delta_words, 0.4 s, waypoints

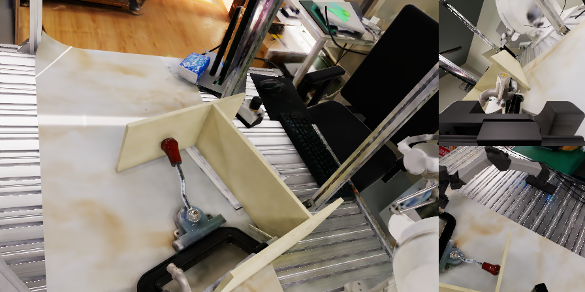R 149 715 265, 75 4 66, 41 75 -51, 44. Camera 765, 25 68 69, 94 -34 0

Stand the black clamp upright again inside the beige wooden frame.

R right 1 down 2 near 1 tipaway 4 tipleft 3 close 44
